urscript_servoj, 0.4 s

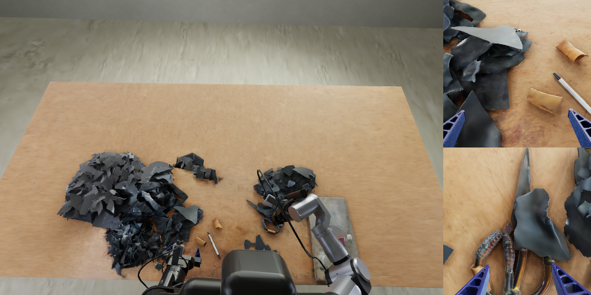R joints -34 -43 24 -96 -58 81 -116, 403 -185 86, 17 34 -93, 85 -52 -3, 61. L joints 50 17 -13 -140 10 29 92, 231 217 104, 78 -12 -62, -13 -99 2, 103. Camera 64 44 1333, 49 3 -87, 5 -100 0
servoj([-0.5892, -0.7485, 0.4266, -1.6677, -1.0128, 1.4107, -2.0267]) # right
rq_move(105) # right
servoj([0.8767, 0.2988, -0.2204, -2.4436, 0.1758, 0.5061, 1.6058]) # left
rq_move(0) # left

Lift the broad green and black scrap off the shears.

servoj([-0.7721, -0.6788, 0.4876, -1.3953, -1.0585, 1.4695, -2.1851]) # right
rq_move(107) # right
